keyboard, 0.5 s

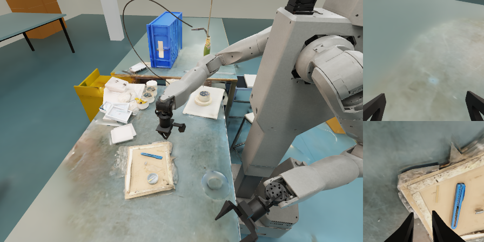R -82 707 665, -1 100 1, -26 0 -97, 21. L 151 669 197, -82 38 -43, -46 0 89, 89. Camera 819, 0 67 75, 100 0 0

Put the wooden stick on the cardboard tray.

R> d13 r9 w9 z39 L> x1
